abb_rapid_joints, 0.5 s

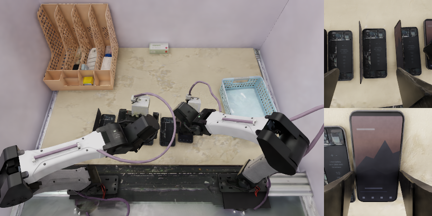R joints 49 92 49 -26 21 51, 233 -88 30, 49 2 -87, -8 -99 -7, 70. L joints -63 66 48 -37 -41 -43, 206 107 150, 78 -9 -62, -12 -99 -1, 88. Camera -111 33 859, 48 -1 -88, -2 -100 1
T_ROB_R: MoveAbsJ [48.8,92.0,49.2,-26.0,20.9,50.6], vmax, fine, tool0;
T_ROB_R: g_MoveTo 69.6;
T_ROB_L: MoveAbsJ [-63.1,66.5,48.0,-36.5,-41.2,-42.6], vmax, fine, tool0;
T_ROB_L: g_MoveTo 87.7;

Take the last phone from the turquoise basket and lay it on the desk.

T_ROB_R: MoveAbsJ [49.2,93.9,47.4,-26.7,23.7,50.1], vmax, fine, tool0;
T_ROB_R: g_MoveTo 28.6;
T_ROB_L: g_MoveTo 88.2;
